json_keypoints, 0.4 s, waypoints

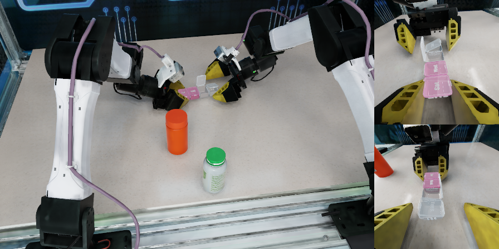R 460 -42 21, -8 91 -41, 100 7 -3, 92. L 436 47 13, 6 -89 -45, -100 -4 -4, 41. Camera -294 136 620, 71 -9 -70, -14 -99 -1
{"right": {"points": [469.1, -151.0, 69.9, 403.8, -46.0, 22.3, 515.7, -37.8, 19.5]}, "left": {"points": [429.7, 154.3, 66.5, 406.0, 46.1, 11.2, 466.8, 48.5, 14.0]}}

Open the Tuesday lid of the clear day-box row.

{"right": {"points": [469.9, -152.3, 64.6, 404.5, -46.7, 18.1, 517.1, -39.3, 13.8]}, "left": {"points": [423.3, 150.6, 58.2, 399.4, 42.2, 6.2, 449.0, 42.5, 6.5]}}
